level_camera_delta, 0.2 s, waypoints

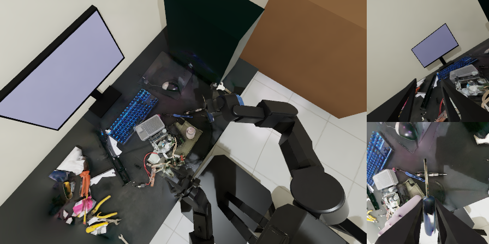R 132 797 268, -34 93 12, 92 31 23, 25. L -57 747 -59, -73 -25 63, 42 57 71, 50. Camera 961, 0 97 24, 100 0 0

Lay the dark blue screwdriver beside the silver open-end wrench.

R463439477507490515475 L500500500500500500501
